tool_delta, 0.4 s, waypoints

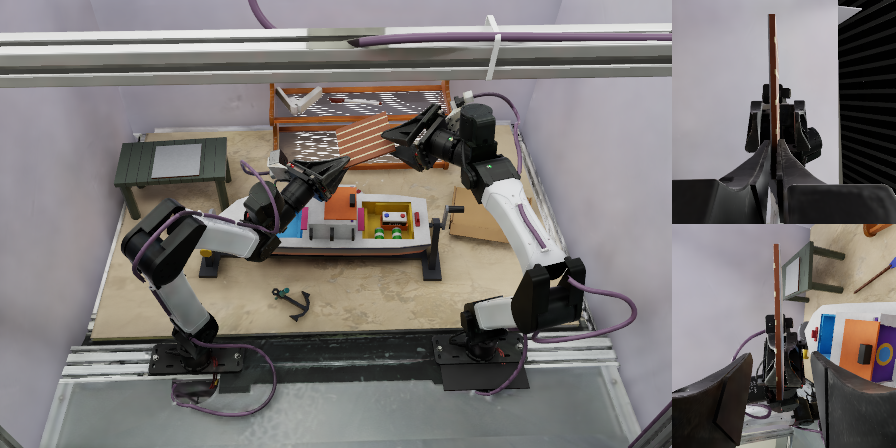R 117 806 931, -69 19 70, 36 93 10, 51. L 14 848 914, 64 -32 70, -36 -93 -10, 5. Camera 1172, 0 75 66, 100 0 0

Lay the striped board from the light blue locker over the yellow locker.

R500500500500500500460 L500500500500500500495
